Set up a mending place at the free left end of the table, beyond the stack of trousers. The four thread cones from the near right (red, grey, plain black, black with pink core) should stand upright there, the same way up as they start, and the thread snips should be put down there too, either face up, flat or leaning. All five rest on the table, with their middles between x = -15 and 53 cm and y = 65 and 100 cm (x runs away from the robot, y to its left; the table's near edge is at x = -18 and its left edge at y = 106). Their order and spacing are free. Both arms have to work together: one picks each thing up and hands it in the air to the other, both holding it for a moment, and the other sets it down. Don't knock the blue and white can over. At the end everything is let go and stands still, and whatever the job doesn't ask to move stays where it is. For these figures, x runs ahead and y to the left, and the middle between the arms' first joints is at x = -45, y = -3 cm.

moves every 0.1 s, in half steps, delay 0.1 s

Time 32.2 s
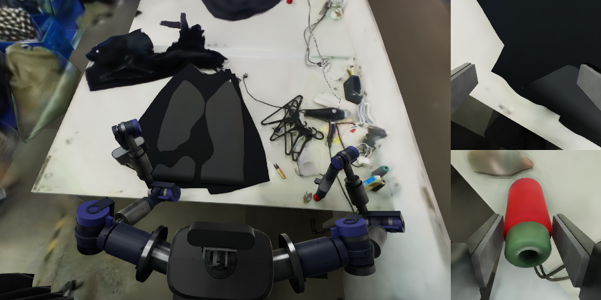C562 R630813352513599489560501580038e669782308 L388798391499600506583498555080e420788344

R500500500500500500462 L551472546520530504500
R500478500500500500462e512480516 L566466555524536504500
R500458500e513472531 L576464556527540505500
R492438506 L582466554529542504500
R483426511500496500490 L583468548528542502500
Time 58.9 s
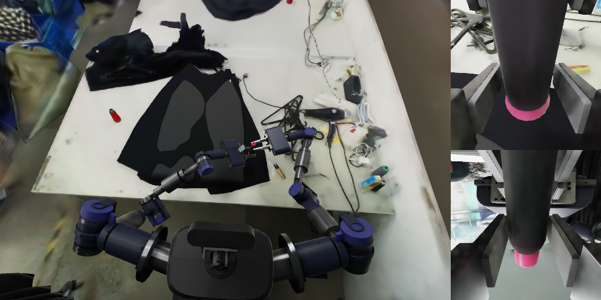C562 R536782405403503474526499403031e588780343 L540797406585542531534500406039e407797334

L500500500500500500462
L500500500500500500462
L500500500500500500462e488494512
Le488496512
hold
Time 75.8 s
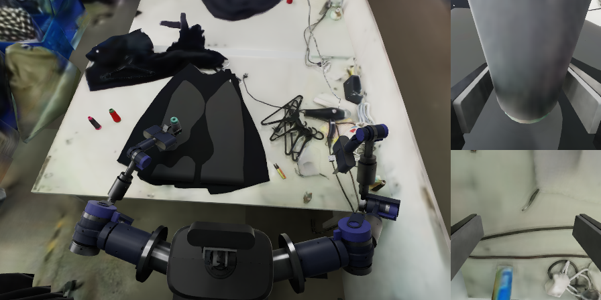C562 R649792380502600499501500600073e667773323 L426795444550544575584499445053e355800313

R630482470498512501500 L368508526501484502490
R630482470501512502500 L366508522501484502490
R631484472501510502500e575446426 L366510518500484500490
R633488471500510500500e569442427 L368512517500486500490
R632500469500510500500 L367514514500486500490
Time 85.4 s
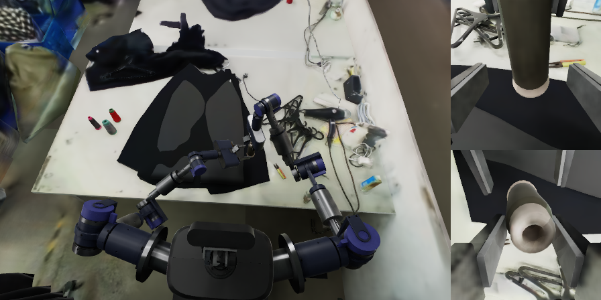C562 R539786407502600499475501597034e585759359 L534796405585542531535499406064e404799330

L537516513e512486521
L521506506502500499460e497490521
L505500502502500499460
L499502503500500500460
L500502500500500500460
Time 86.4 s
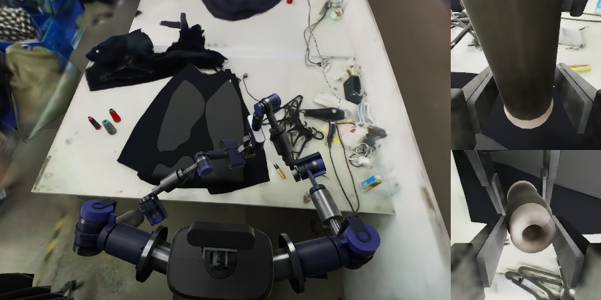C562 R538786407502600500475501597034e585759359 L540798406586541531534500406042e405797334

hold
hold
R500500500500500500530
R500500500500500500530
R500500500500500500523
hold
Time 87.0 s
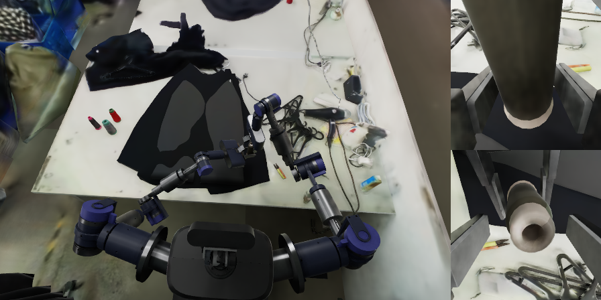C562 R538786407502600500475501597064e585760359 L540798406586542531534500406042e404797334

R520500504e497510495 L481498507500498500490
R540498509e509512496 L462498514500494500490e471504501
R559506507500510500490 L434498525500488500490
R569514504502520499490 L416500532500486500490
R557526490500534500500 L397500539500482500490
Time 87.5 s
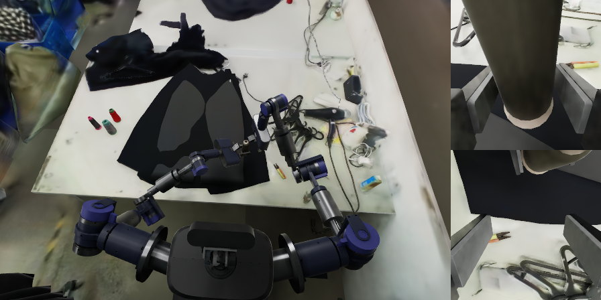C562 R549787408502600500481500598055e588764357 L528797410583541537541499409042e397799332

R543532479500542500500 L383498543500480500490
R533536471500546500500 L377500544502480499490
R526538467500550500500 L377498544502480499490e448516461
R528538466500548500500 L379498543500480500490e455514462
R531540467500548500500 L379500543500480500490
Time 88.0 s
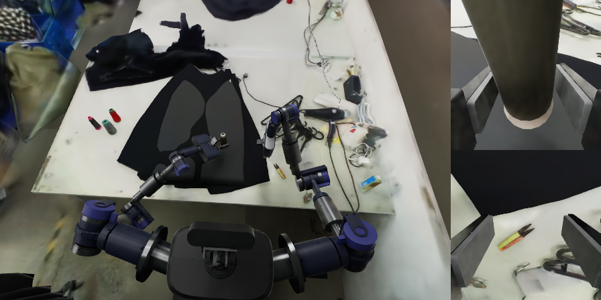C562 R558796401502600500526500597055e593775349 L497796422575541552557499418042e382802325

R536542465500550500500e502550454 L376500542500480500490
R542542464500548500500e505550451 L378498541500480500490
R549542463501548502500 L376500538500480500490
R553544463501550502500 L375500536500480500490
R560546464500550500500 L373500532500482500490e459502466
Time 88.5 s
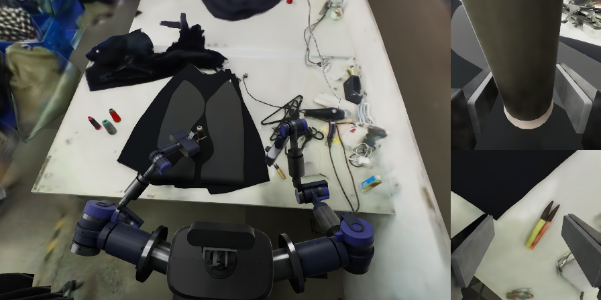C562 R569806392501600500567500575055e596787337 L464796433565541565571499429042e369803317

R565546464500548500500 L374500530502482499490e459500466
R561542466498544501500 L375502527500482500490
R556538468498540501500 L374504525500484500490
R542528477500528500500 L373504522500484500490
R532520484500520500500 L371504518500484500490
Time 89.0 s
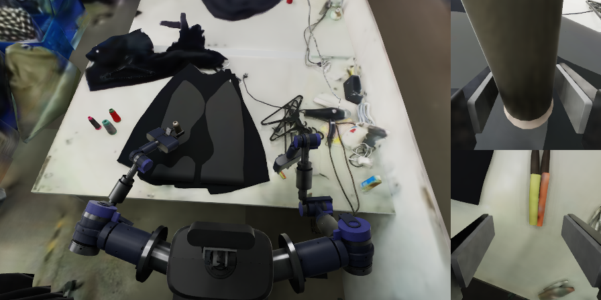C562 R583816383500600499589501545055e601796326 L431796440554540574581499442042e355801309

R518510491500510500500 L371504514500484500490e456490464
R505504497 L372506511500486500490e458488463
L371506509500488500490
L370506507500488500490
L370508503500486500490
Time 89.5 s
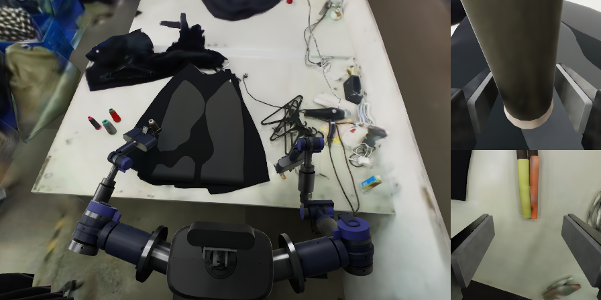C562 R586817382500600499591501541055e602798323 L397797443544540580588499452042e342797300

L370508498500488500490
L371510496500490500490
L370510494500490500490e461476466
L371510491500490500490e468478467
L373510490500490500490
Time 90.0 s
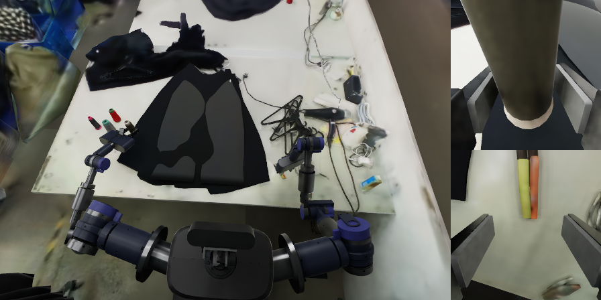C562 R586817382500600499591501541055e602798323 L364800442536539585592499461042e329790291

L370510489500490500490
L370510489500490500490
L373508490500490500490
L373508490499490498490e490492494
L373510490499490498490e499502503
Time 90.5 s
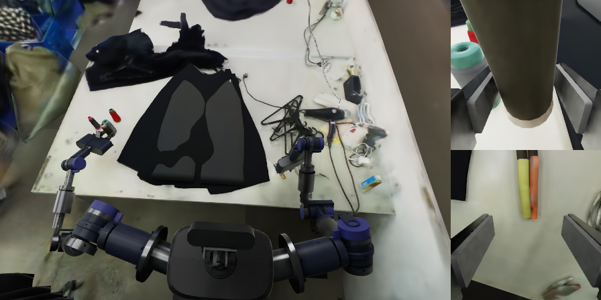C562 R586817382500600499591501541055e602798324 L329803440528540587595500469042e321783286

Re510500502 L374510492499490498490
Re510500502 L384522494500492500490
L390528498500494500490e505506529
L419540506e514514538
L444546514501496497490
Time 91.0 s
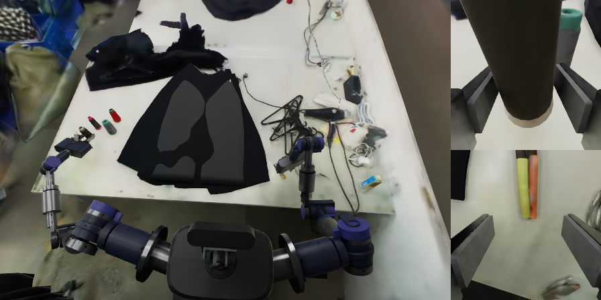C562 R586818382500600499591500541055e603798324 L300810439523540589597500475042e321783290

L462554514
L472556516
L486544511
L492532506
L497528504
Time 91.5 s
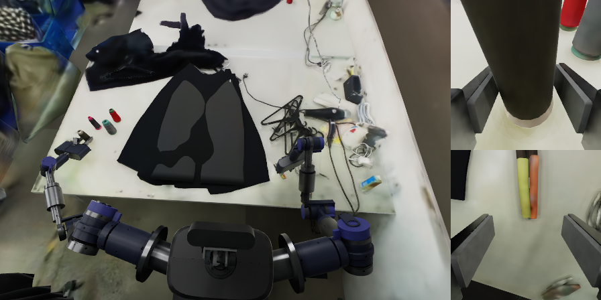C562 R586818382500600499591501541055e603798324 L294822442522540589597500476042e324786298

L499526503e517512516
L501514502e514510511
hold
hold
hold
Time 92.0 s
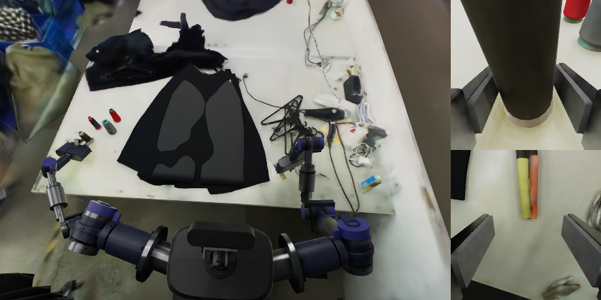C562 R586818382500600499591501541055e603798323 L293826442522540589597500476042e326787300

R502516499500498500487 L500500500500500500533
R503532501500496500487 L500500500500500500533
R503544501500496500495 L500500500500500500525
R502550499500496500500
R502542499 L497490484
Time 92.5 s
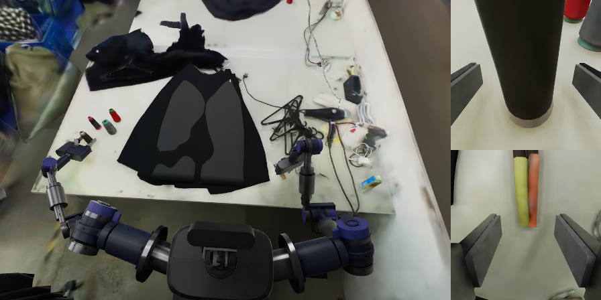C562 R586826383500600499590500543043e604800320 L293826442522540589597500476075e326787298

R502532499500496500500 L492480466
R502526499 L485470447
R501524497 L484464434
R499514498 L485470441
R500504500 L488476452e502502463
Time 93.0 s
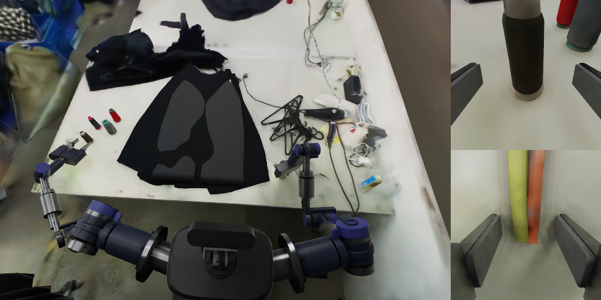C562 R587832383500600499590500544042e605802315 L290818429522540589597500476075e324786290

L495488476e506506486
L499498494
hold
hold
hold
R498502501500500500460 L517492498500502500481
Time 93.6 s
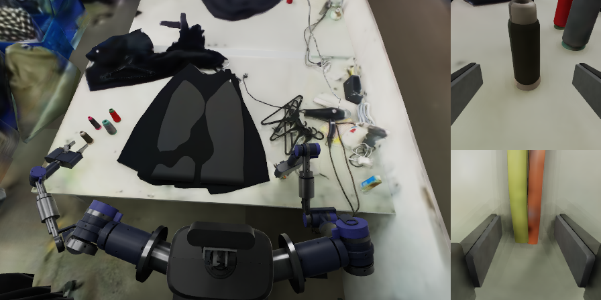C562 R587832383500600499590500544042e605802315 L290815427522539589597500476075e325787285

R498502501500500500460 L537486498500502500481
R499500498500500500475 L564476498498504501493
R499498498500500500478 L582468496
R499498498500500500478 L601460493499506503500e529522473
R500500500500500500478 L615456493499508503500e534526479
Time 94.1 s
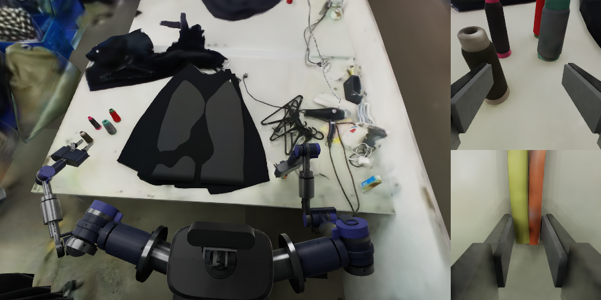C562 R587832383500600500590500544022e605802316 L308808426525540588596500473057e327788280

R500480500 L621454497498508501500
R500458500 L621454497498508501500
R499428503 L620456500499508503500
R499408503 L622460503499510503500e533524517
R487412511501488502490 L623464507499510503500e535528532
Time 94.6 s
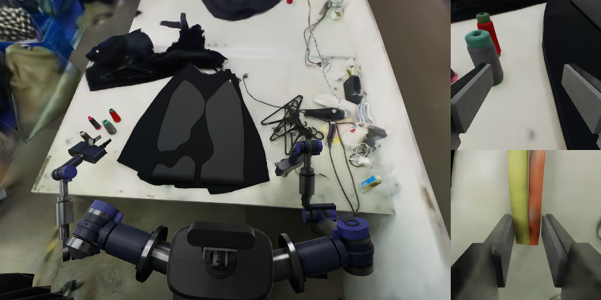C562 R586819382500600498590501544022e604798322 L340796425531542585594500466057e333793279

R477422516503476501490 L623464511498510501500
R464442522502464499490 L625466515496512502500
R453460527500456500490 L624468518497514504500
R450474529500452500490 L625472519497514504500e533518568
R448482530500450500490 L626474521497514504500e541518576
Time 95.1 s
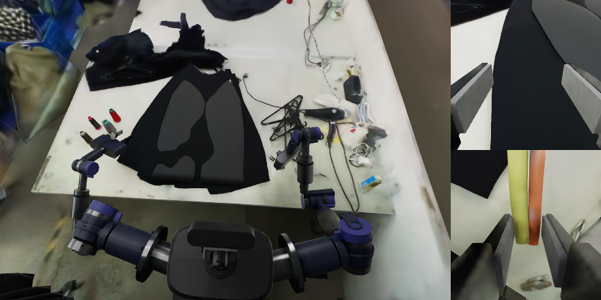C562 R577806388500600499569501572022e602790336 L372789429539546580590500456057e340797291

R448486530500450500490 L628472520498516501500
R447486528500450500490e498470537 L627474519498516501500
R445488529500450500490e497468535 L629478509498516501500
R448488530502450499490 L630480502499516503500
R448486530502452499490 L630484493499518503500e559510558
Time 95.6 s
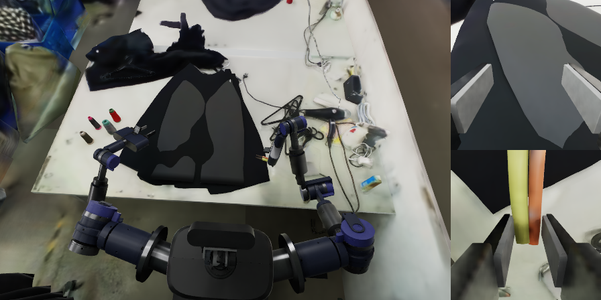C562 R563803396501600499528501596022e599782345 L406783432549548572583500444057e350800308

R448486530500452500490 L629486486498520501500e566512553
R448486530500450500490 L631488481498520501500
R447486528500450500490 L628490476498520501500
R452488525500456500490 L627494468500520500500
R458490523500462500490 L625496464500520500500
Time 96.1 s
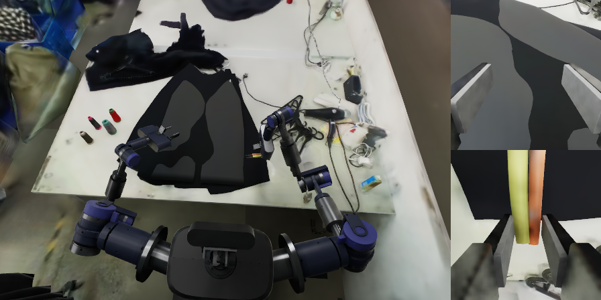C562 R550800403501600499484501599022e595773352 L440781426561550562571500430057e365802320

R468492517500472500490 L625498460500522500500
R477492511501482502490 L623498456500522500500e574508515
R489496505500492500490e481498498 L620502451500522500500e578510509
Re481504494 L621502448499522498500
L619502447500522500500
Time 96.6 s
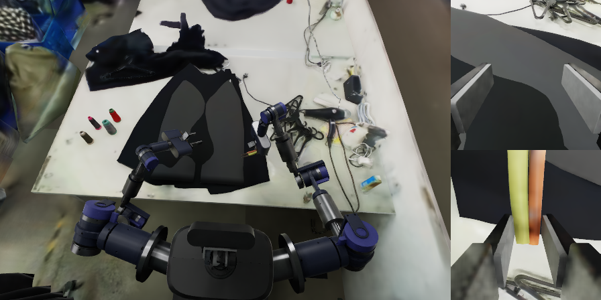C562 R545798406501600500469501595022e591769354 L472781414572550548556500417057e381803324

L621502446500522500500
L621504446500522500500e572500503
L619504447500522500500e575498499
L616504450499520498500
Re485506492 L612506457500518500500
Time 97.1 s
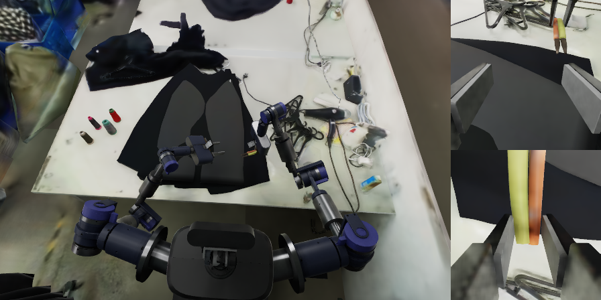C562 R545798406501600500469501595022e590770354 L503783400580550533538499408057e397803325

Re484508490 L601518475500514500500
L591526491500508500500
L568526503
L548522508e504490518
L523512507e491494518
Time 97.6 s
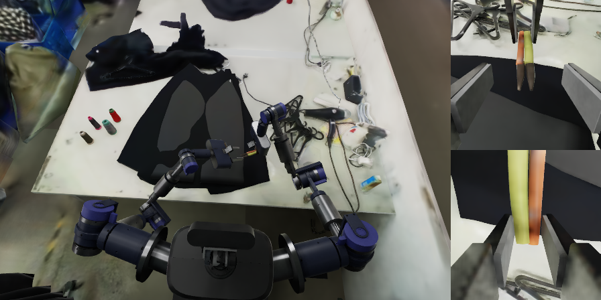C562 R545798406501600499469501595022e588770353 L524788398582550527532499405057e407801327

L504504503
L500500500
hold
hold
L514506506501502497488
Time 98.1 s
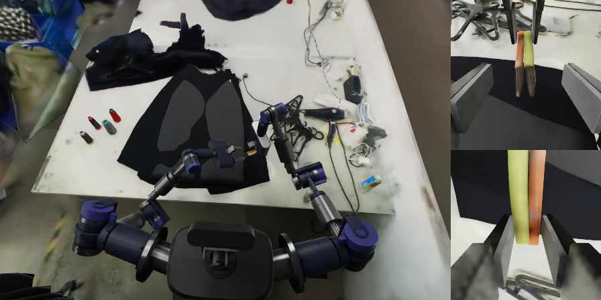C562 R545798406501600499469501595022e588770353 L524789398582550527532500405057e407800329

L527512514500502496488
L535518517498500496495
L541520516e502490519
L537518513e496488524
L528516511
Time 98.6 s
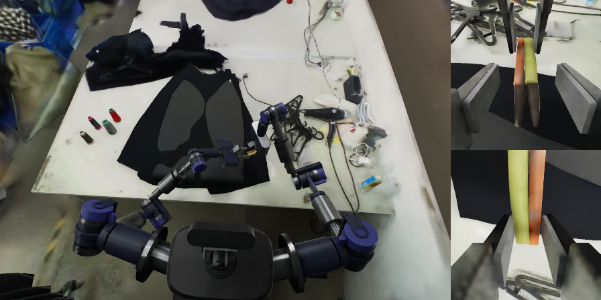C562 R545798406501600499469501595022e588770353 L533793401584548526531498405046e408798331

L516508506501500497460
L505502502501500497460
L500498500500500500473e484494517
L500500500501500502476e481492520
L498500501501500502476
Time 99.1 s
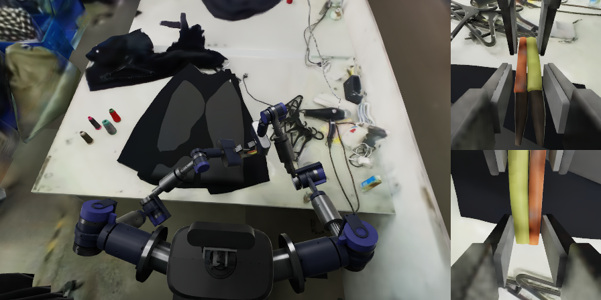C562 R545798406501600499470501595022e588770353 L535795403584548527532498405025e408797333

L500500500500500500476
hold
hold
hold
hold
hold
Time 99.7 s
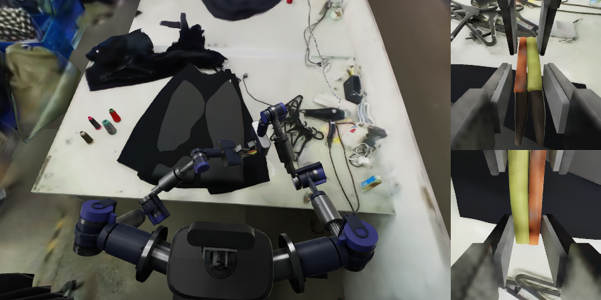C562 R545798406501600500469501595022e588770353 L535795403584548527532498405025e407797334

hold
R500500500500500500530
R500500500500500500530
R500500500500500500521
hold
R513484505 L481500507500496500490e478500509
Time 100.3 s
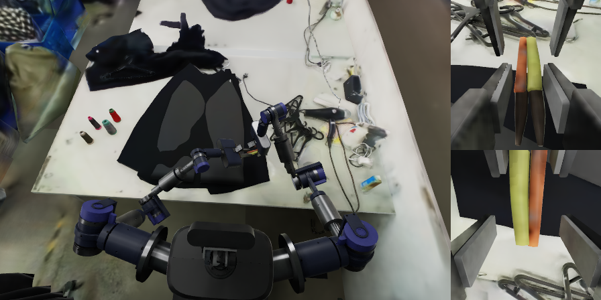C562 R545798406501600499468501595051e589770353 L535795403584548527531499405025e405797334

R527468509e502490508 L463500516500494500490e467502505
R549460510500502500538e513490509 L435500527500488500490
R563458507501504502538 L416498534500484500490
R584472499501508502522 L397500543501482502490
R599486490500512500500 L383500548499478503490
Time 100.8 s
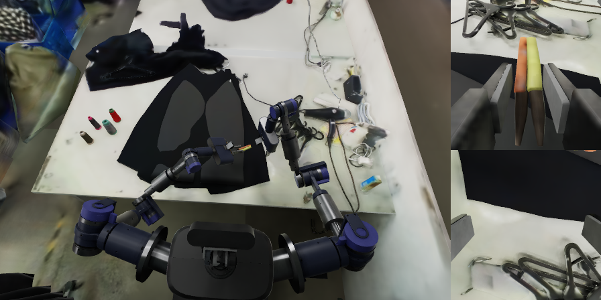C562 R558789407500600500471500596089e594769354 L518793410580547536542499409025e396799332

R607496486499512498500 L380502549498478501490
R604498485500510500500 L380500549500478500490
R582498489500510500500 L378500550500478500490e458514469
R539498494e537502498 L429502528499488503490e483510479
R531498496 L431502527498486501490
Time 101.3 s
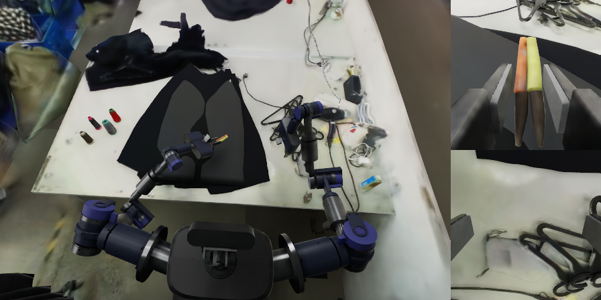C562 R579788404500600499479501598089e608772354 L489794422571549550558499418025e382802327

R523500498 L398498538500480500490
R509500500 L375500545501478502490
L375502540500480500490
L376502538498482501490
L373504532498482501490
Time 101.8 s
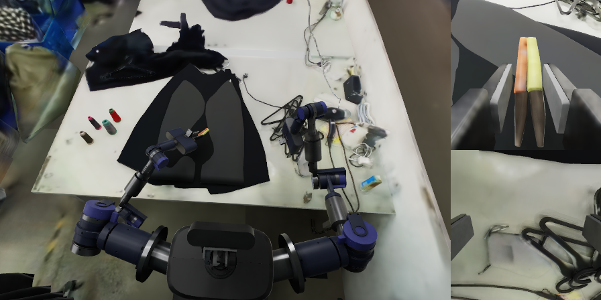C562 R582788404500600499479501598089e611772354 L460793432562549562571499429025e371802322

L372504529500482500490
L372506524501484502490
L372506520499484503490
L371508514498486501490
L369510510500488500490
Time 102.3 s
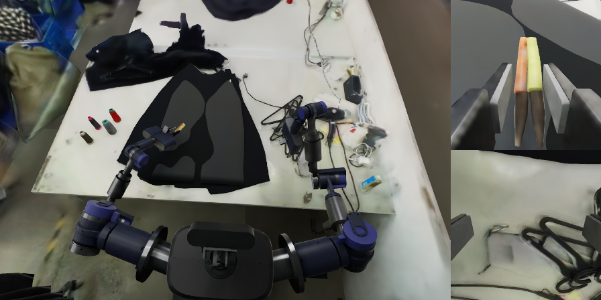C562 R582788404500600499479501598089e611772354 L427794438552550570580499441025e355800314

L370510503500488500490
L370512498500488500490
L370514494500492500490
L371516487498494501490
L371516480498494501490
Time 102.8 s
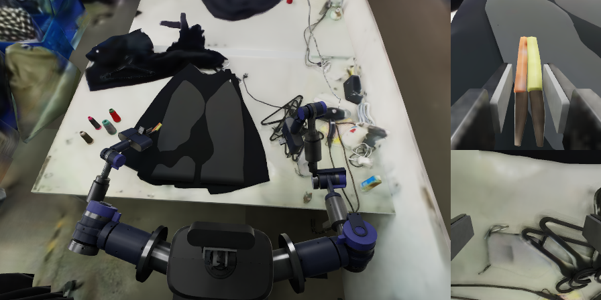C562 R582788404500600499479501598089e611772354 L393797438546549574585500447025e339795302

L373516477
L375518472500496500490
L374520470
L374520470
L374518470497496499490
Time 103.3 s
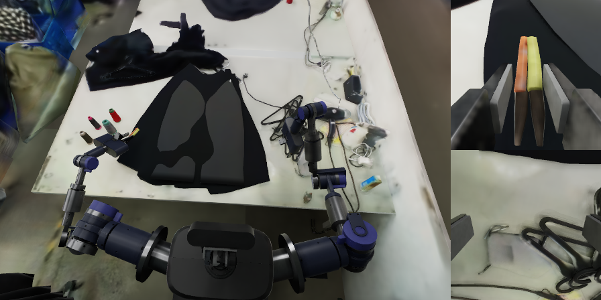C562 R582788404500600499479501598089e611772354 L360801431544549575586500449025e326787288

L376518469
L377520471
L386528475
L394536483499496498490
L420546495
